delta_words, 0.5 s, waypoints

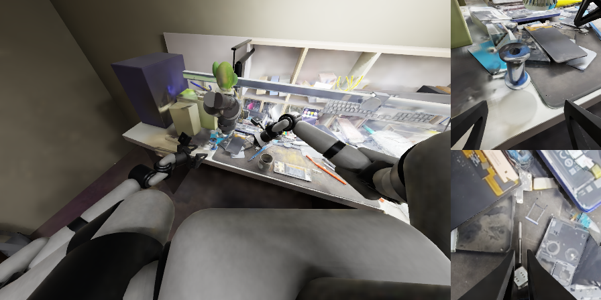R 172 462 495, -27 86 44, 85 -1 53, 12. L -109 434 402, 66 32 68, 71 0 -70, 73. Base. Camera 489, 1 72 69, 100 -2 0

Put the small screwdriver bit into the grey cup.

R left 2 down 3 away 10 tipaway 1 close 1 L right 0 tipaway 0 open 2 B500500500
